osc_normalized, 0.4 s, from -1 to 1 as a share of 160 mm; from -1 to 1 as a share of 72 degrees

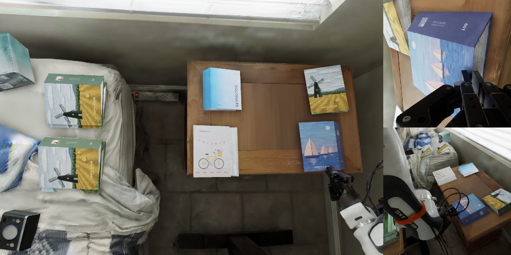R 389 -239 0, 76 2 -65, -65 -3 -76, 10. Camera 427 323 876, 15 -9 -98, -5 -100 8

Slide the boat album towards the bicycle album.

[-0.169, 0.540, 0.004, 0.003, -0.001, 0.039, 1.00]
